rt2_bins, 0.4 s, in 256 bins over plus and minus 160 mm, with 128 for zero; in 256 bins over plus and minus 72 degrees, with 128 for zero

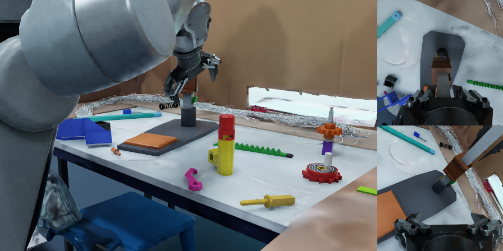R 416 -61 125, 63 39 -67, 78 -35 52, 101. L 507 45 204, -32 -15 -94, 42 -91 0, 35. Camera -270 -672 272, 71 66 -24, 68 -73 1

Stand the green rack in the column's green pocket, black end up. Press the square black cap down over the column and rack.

0 128 128 128 128 128 128 8 129 128 128 128 128 128 163
